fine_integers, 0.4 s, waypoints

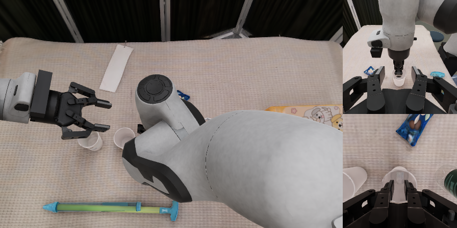R 377 31 92, 1 0 -100, 7 -100 0, 21. L 366 164 271, 7 -86 -50, -100 -8 0, 49. Camera 158 -18 852, 36 3 -93, 7 -100 0
37715,3067,9241,-31385,-1170,-100,2052,36583,16393,27110,16544,-15335,9562,4910

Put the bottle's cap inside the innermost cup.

37521,3048,17167,-31400,-1183,-28,2073,36605,16339,27011,16638,-15446,9459,4921
